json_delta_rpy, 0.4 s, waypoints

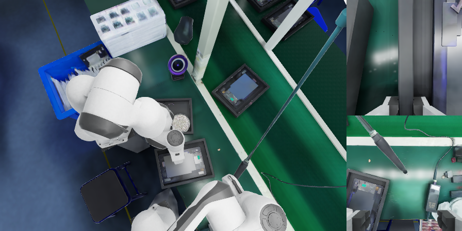R 334 -283 308, 2 -1 -100, 1 -100 1, 78. L 236 33 27, 0 0 -100, -26 -97 0, 14. Camera 174 -65 1072, 13 24 -96, 89 -46 0

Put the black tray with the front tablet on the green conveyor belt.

{"right": {"position": {"x": 0.0, "y": 0.0, "z": -0.1}}, "left": {"position": {"x": -0.8, "y": 1.2, "z": 41.7}, "rotation": {"roll": 0.0, "pitch": 0.3, "yaw": -0.1}, "grip": 0.00}}
